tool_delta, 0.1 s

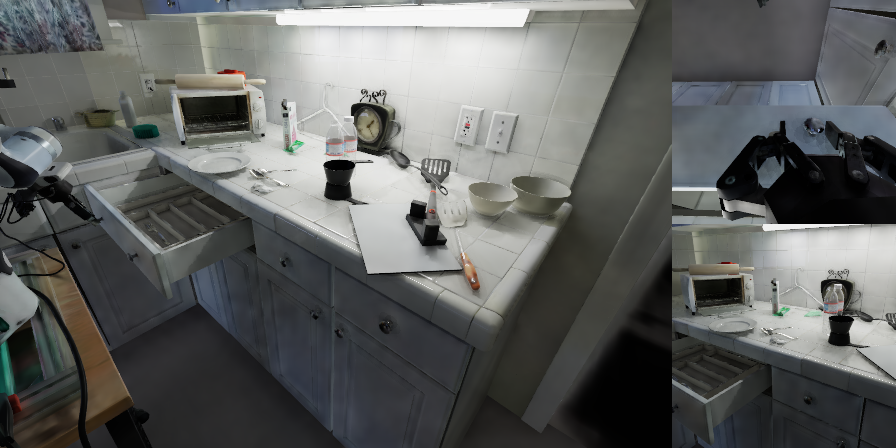R -794 544 941, 30 91 29, -72 2 69, 59. Camera 419, 1 51 86, 100 -1 0

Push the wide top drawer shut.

R500513512497500499501
